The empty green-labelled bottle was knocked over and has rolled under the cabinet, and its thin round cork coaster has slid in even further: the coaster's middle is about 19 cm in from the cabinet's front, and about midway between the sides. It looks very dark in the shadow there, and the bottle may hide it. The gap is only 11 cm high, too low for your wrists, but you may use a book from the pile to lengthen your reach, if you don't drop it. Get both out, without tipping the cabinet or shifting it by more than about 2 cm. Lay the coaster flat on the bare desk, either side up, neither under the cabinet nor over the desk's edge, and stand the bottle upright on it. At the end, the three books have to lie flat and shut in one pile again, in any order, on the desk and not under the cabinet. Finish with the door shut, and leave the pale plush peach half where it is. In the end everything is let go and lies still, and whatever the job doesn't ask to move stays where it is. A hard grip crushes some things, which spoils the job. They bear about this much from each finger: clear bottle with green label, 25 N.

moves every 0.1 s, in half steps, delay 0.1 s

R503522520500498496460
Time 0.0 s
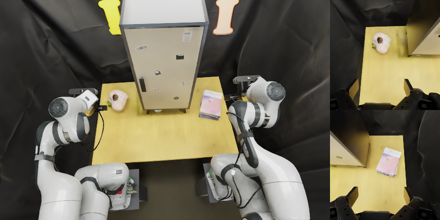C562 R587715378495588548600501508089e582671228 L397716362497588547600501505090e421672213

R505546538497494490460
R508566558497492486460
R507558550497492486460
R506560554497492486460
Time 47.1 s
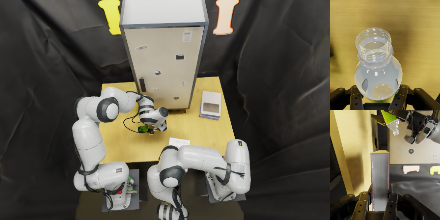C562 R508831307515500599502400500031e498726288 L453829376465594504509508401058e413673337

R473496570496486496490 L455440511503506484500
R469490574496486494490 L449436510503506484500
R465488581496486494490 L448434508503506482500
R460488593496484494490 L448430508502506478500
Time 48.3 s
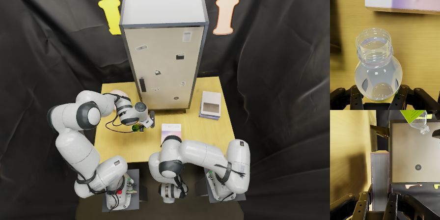C562 R498836342502498600502400498031e499722300 L444817377488599506506507400058e402660322

R479482576496492494490 L490490505
R485482581496494494490 L494496500
R486482587496496494490
R485484597496496494490 L500506498
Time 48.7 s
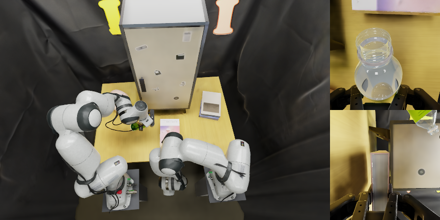C562 R496837353500498600502400498031e500721304 L442816377485599506506507400058e403659321

R485482579496496494490 L500506498
R487482581498496494490 L502504500
R486482585498496494490 L502504500
R482482595498496494490 L502504500
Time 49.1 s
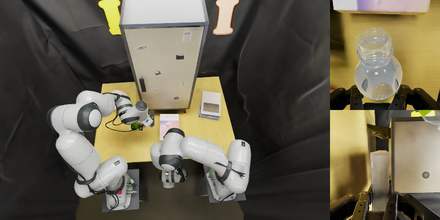C562 R496837363500497600503400497031e501721308 L442816377485599506506507400058e403659321

R483482577498498494490 L502504502
R484482583498498494490 L502504502
R482482587498498494490 L502504502
R481484598498498494490 L502504502
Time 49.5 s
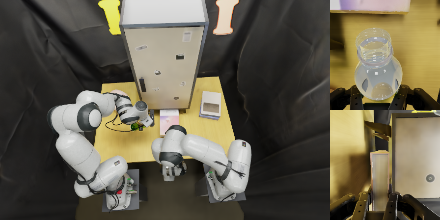C562 R496837374499496600502400497031e502720312 L442816377485599506506507400058e403659321

R481482581498498494490 L502504502
R482482585498500494490 L502504502
R482482589498498494490 L502504502
R480484596498498494490 L502504502
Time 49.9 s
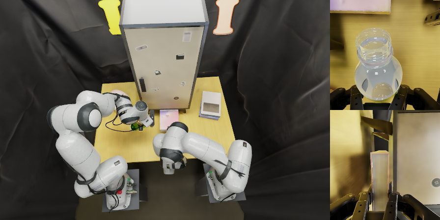C562 R495837387499496600502400496031e504721317 L442816377485599506506507400058e403659321

R481482581498498494490 L502504502
R483484575498498494490 L500502502
R482484565498498494490 L500502504
R480486559498498494490 L500500504
